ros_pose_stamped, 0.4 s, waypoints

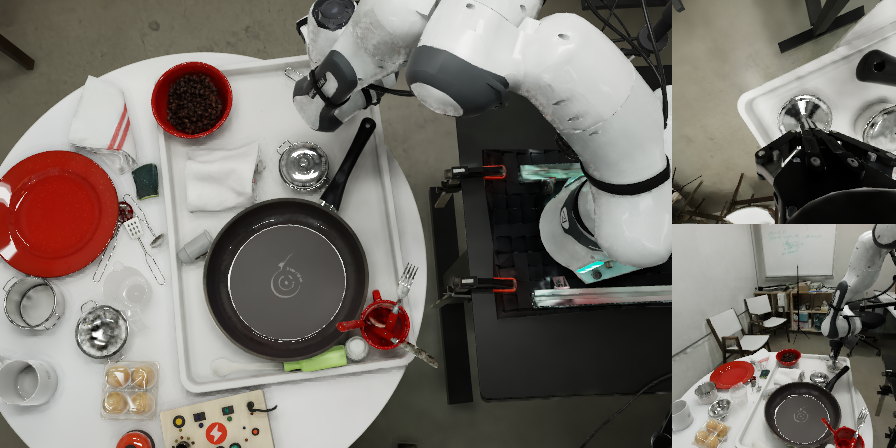R 401 -340 51, 0 0 -100, 37 93 0, 2. Camera 444 244 1497, -2 -22 -98, -100 8 0
pose: {position: {x: 0.4008, y: -0.3402, z: 0.0512}, orientation: {x: -0.187, y: -0.982, z: -0.002, w: 0.001}}
gripper: {position: 0.0022}

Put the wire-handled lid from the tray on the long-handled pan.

pose: {position: {x: 0.4008, y: -0.3402, z: 0.0512}, orientation: {x: -0.188, y: -0.982, z: -0.001, w: 0.000}}
gripper: {position: 0.0303}
